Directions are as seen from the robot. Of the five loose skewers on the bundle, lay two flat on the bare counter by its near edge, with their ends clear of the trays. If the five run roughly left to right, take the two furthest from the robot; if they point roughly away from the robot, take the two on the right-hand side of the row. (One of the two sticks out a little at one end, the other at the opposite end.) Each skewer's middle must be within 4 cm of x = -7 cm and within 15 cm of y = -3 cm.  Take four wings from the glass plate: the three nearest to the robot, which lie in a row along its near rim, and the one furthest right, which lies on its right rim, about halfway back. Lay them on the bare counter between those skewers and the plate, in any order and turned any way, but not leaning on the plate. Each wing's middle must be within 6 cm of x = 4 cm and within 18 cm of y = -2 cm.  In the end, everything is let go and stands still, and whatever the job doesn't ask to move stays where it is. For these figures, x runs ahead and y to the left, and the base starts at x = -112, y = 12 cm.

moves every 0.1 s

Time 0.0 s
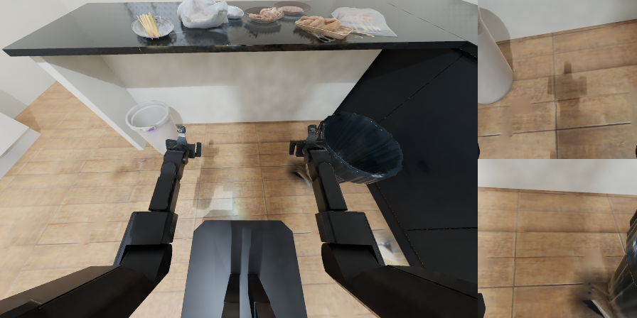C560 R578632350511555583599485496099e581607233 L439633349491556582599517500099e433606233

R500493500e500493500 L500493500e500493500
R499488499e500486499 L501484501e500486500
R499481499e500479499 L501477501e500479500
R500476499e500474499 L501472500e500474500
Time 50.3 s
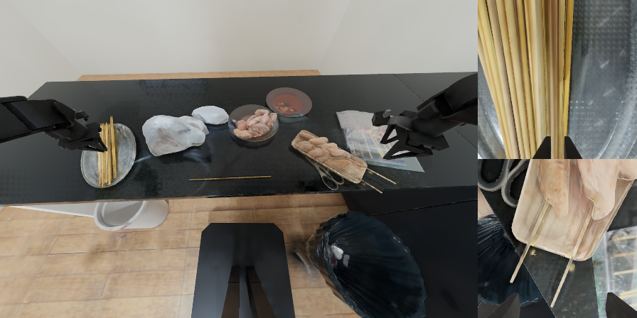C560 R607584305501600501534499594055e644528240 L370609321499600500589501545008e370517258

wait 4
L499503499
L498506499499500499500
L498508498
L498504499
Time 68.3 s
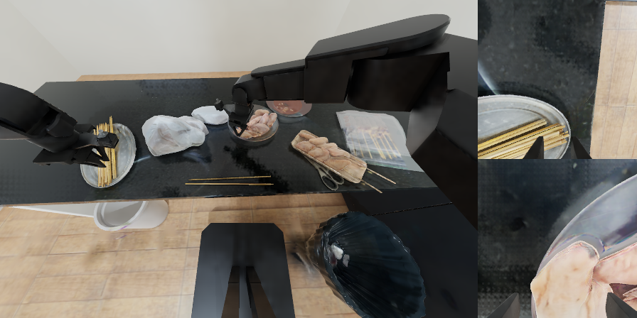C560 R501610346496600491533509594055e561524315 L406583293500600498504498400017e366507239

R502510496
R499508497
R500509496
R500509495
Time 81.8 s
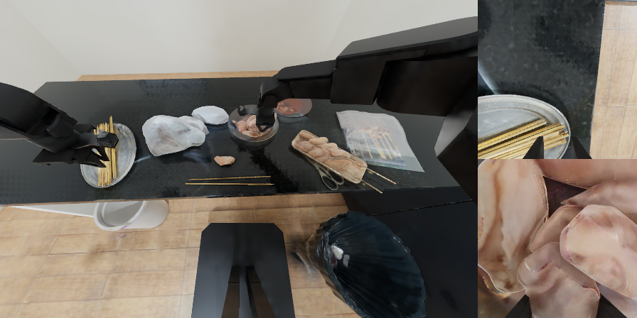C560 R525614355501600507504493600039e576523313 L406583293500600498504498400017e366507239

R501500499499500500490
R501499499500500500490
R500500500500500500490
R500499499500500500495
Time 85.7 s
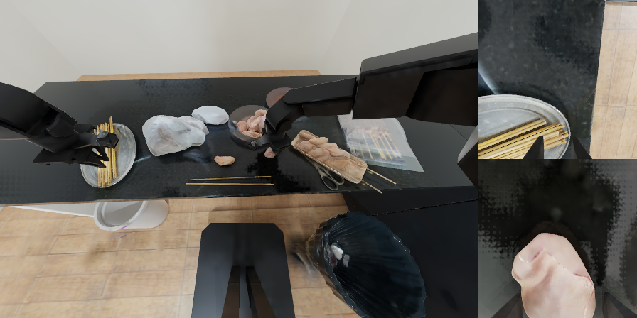C560 R536618329515599503459504591051e587525309 L406583293500600498504498400017e366507239

R498499502
R499499502
hold
hold
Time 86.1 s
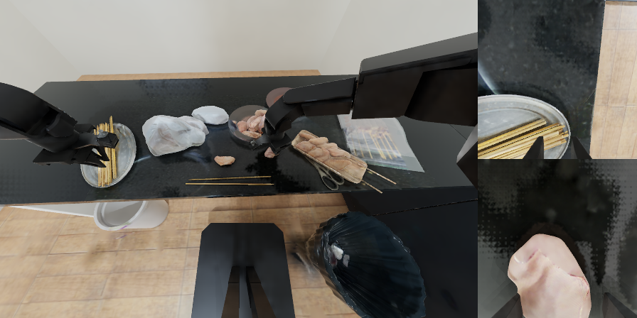C560 R535618329514599503459503591051e587525309 L406583293500600498504498400017e366507239

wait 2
R499482500
R499464500
R489454509500507503495
R480452518500514505495
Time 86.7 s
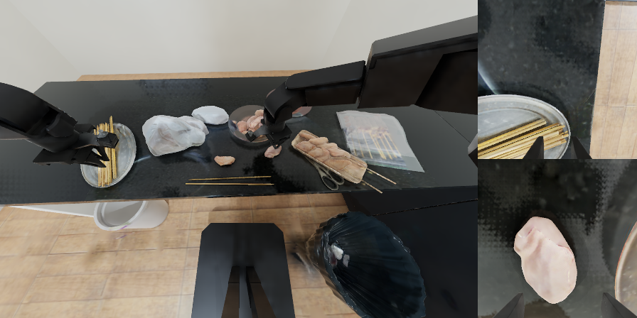C560 R532607330513599500467504594047e586519310 L406583293500600498504498400017e366507239

R477473521499515504490
R473489525500514503493
R474495523500512503500
R476497523499512503500
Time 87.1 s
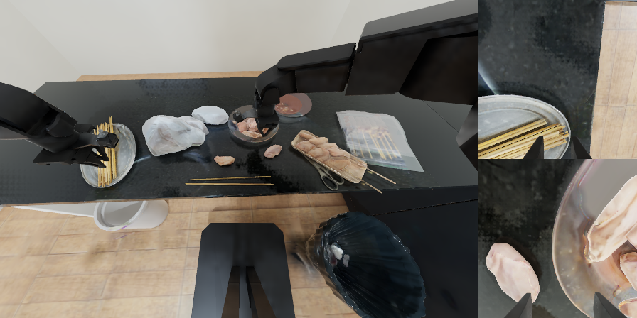C560 R521601339507600498484504599039e579517312 L406583293500600498504498400017e366507239

R476500522498514503500
R476501521499513503500
R486500511499507502500
R491503509498506501500
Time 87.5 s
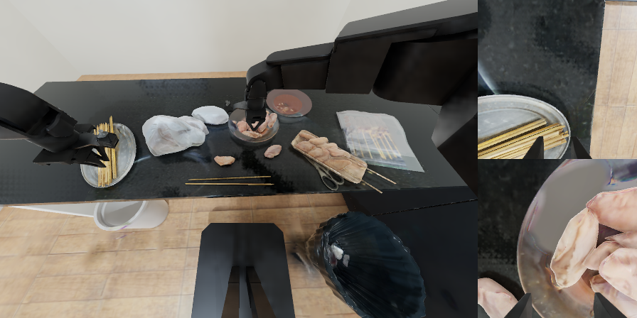C560 R514602346504600496497504600039e571519314 L406583293500600498504498400017e366507239

R491505509498508502500
R487506509499508502500
R489504506498506502500
R492502506499505502500
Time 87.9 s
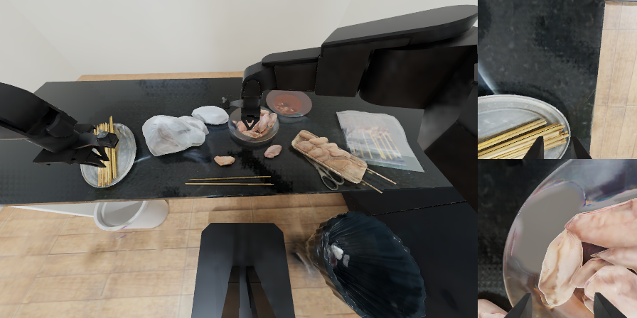C560 R510604349502600494505505600039e567521314 L406583293500600498504498400017e366507239

R495501504499503501500
R497503501e493498501
R497506499e493499501
R500508499
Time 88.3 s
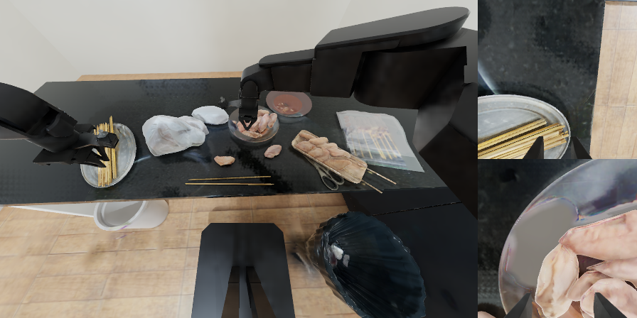C560 R508605350500600494508506600039e564522315 L406583293500600498504498400017e366507239

R501507500
R501507499
R502506497
R502503498
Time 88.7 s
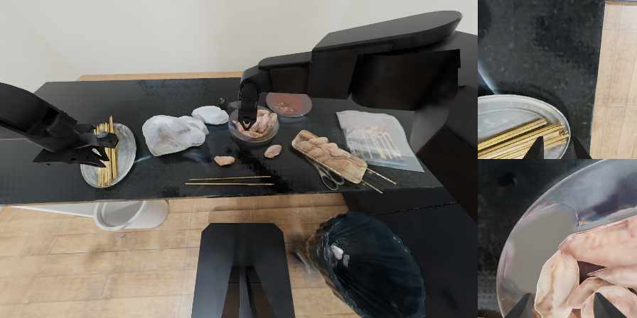C560 R507607350499600494508506599039e564523315 L406583293500600498504498400017e366507239

R502501499
R502501499
R502501499
hold
hold
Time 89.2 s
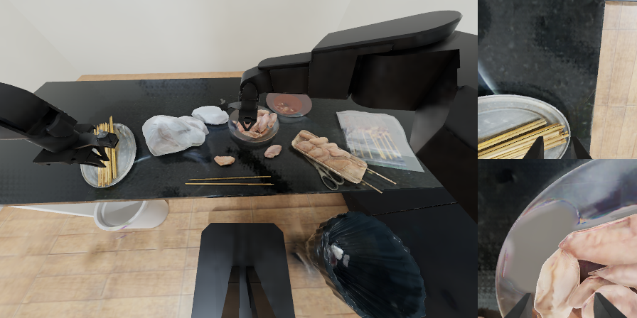C560 R508607350500600493508507599039e564523315 L406583293500600498504498400017e366507239

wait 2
R501502500
R501505499
R501507498
R502509497
R503510497
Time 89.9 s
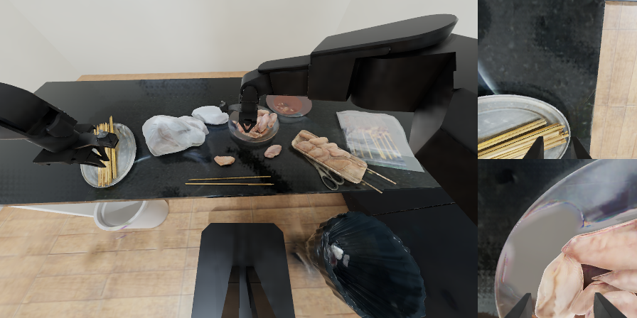C560 R508609349500600493508507599039e563524315 L406583293500600498504498400017e366507239

R503510497
R503509498
R502509498
R502509500
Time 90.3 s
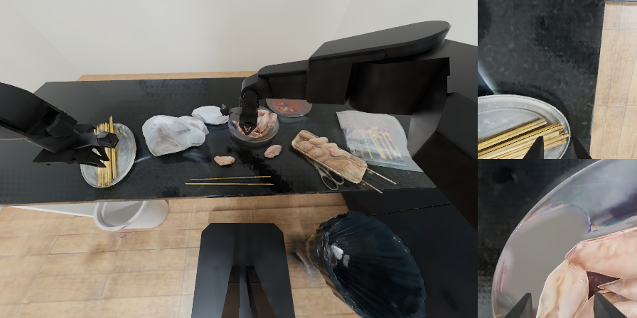C560 R508612348500600493508507599039e563525314 L406583293500600498504498400017e366507239

R502508500
R501507500
R501506499
R500506499
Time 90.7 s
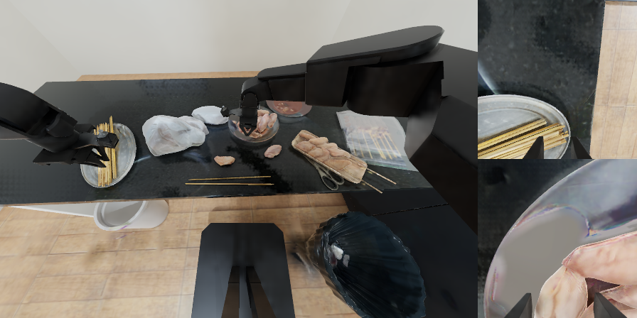C560 R508614349500600493509507599039e563526314 L406583293500600498504498400017e366507239

R501505499
R501504499
R501503499
R502502499
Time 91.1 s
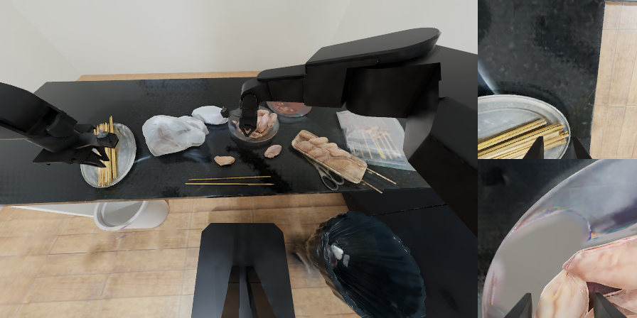C560 R508615348500600493509507599039e562527314 L406583293500600498504498400017e366507239

R501502499
R500500500
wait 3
R500503501
R500505501
R500505501500500500495
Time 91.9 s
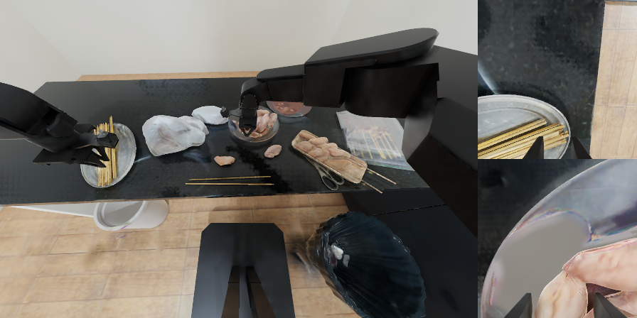C560 R508615349500600493508507599039e562527314 L406583293500600498504498400017e366507239

R501505499500500500495
R502505499500501499490
R503505498499501499490
R503505498499500500490
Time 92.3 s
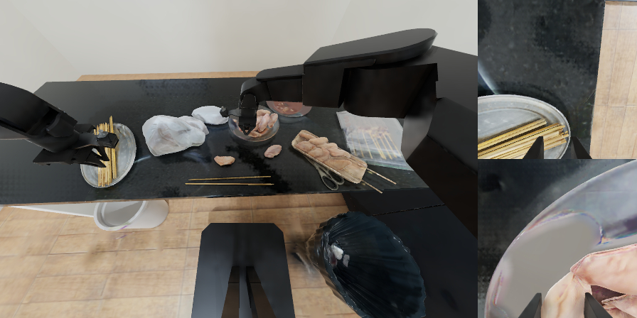C560 R507615349499600494508506599025e561527314 L406583293500600498504498400017e366507239

R503505498499500500490
R503504498500501499490
R502504497499501499490
R502503496499499500492
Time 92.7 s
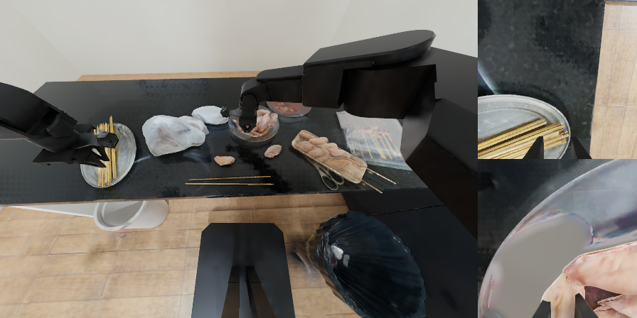C560 R508615350499600494509506599013e561528314 L406583293500600498504498400017e366507239

R501502497499499500493
R501502496499499500494
R501502497499500500494
R501502497499500500495
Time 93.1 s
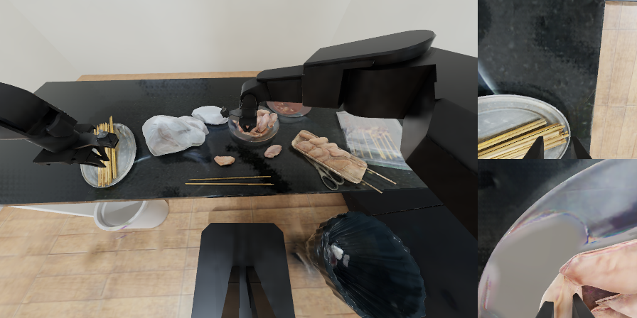C560 R508615350500600494509506599011e561528314 L406583293500600498504498400017e366507239

R501502497499500500495
R501502497499500500505
R500502497
R501502497
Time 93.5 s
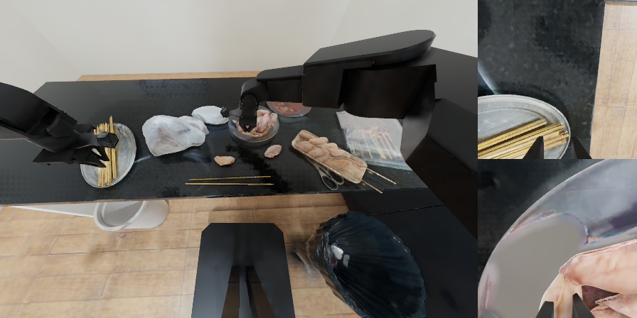C560 R508615350500600494509506599011e561528314 L406583293500600498504498400017e366507239

R500502497
R500502497
R501502497
R501502497
R501502497
R501499499
R501495502
R500490502
R500485502
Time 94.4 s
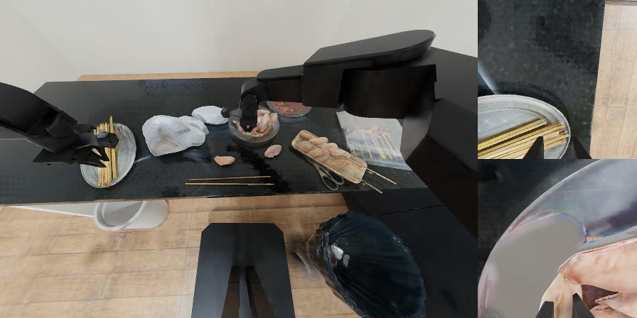C560 R509615349501600493508507599011e562527314 L406583293500600498504498400017e366507239

R498478497
R497472493
R496464488505503502500
R498460487509507500500
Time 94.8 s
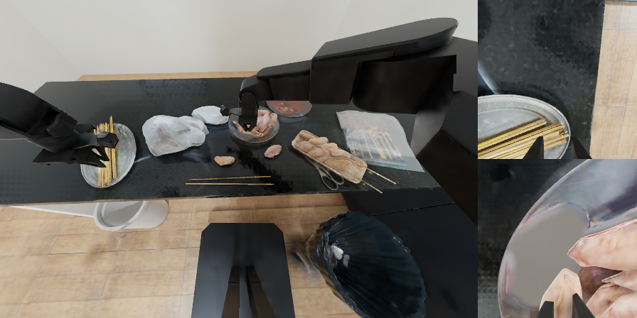C560 R509610346504600497516503599011e566524314 L406583293500600498504498400017e366507239

R497467474510507500500
R493476466511508500500
R494485456510506499500
R495488456510507499500
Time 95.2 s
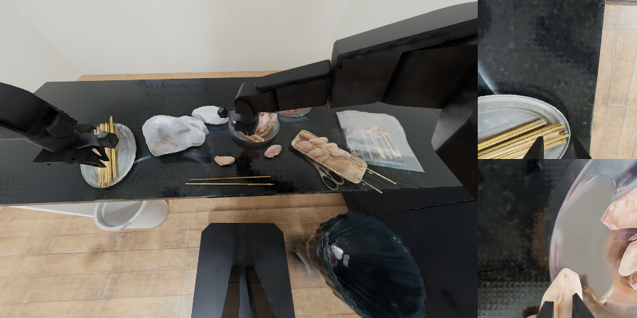C560 R508604335508599513534485593011e572521313 L406583293500600498504498400017e366507239

R497495457509507498500
R498501460509507498500
R496502471504502499500
R492508478502500499500
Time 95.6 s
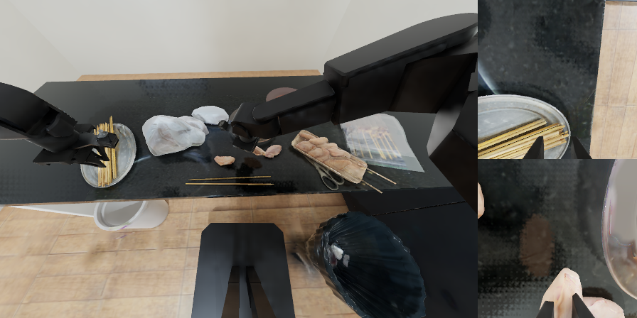C560 R510607324514597521543475587010e571523314 L406583293500600498504498400017e366507239

R494510492507505499500e480505503
R495514489505504499500e479507502
R495508489502501499500
R494503495
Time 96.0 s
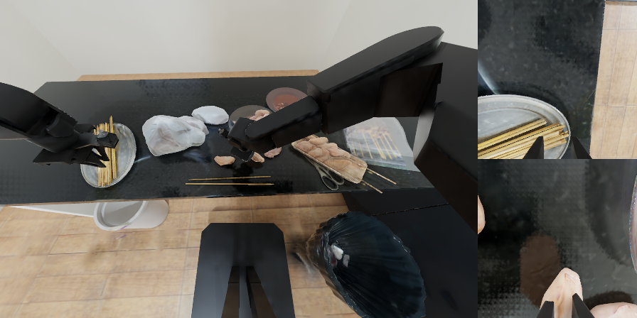C560 R509613322519595526550468581010e564528314 L406583293500600498504498400017e366507239

R495502500502499501500
R496503500
R496503500501500500500
R496501503
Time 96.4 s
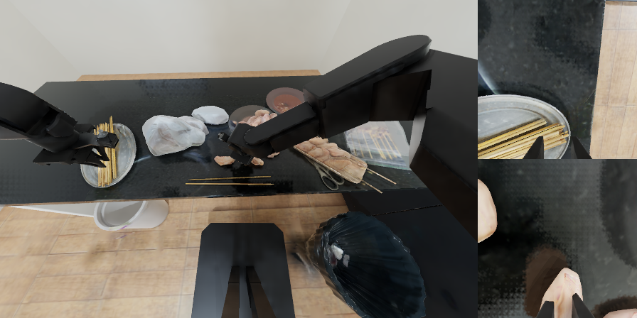C560 R509616320519595526549468581010e563530314 L406583293500600498504498400017e366507239

R496501505
R497502505502501501500
R497500505
R497499505502500501524
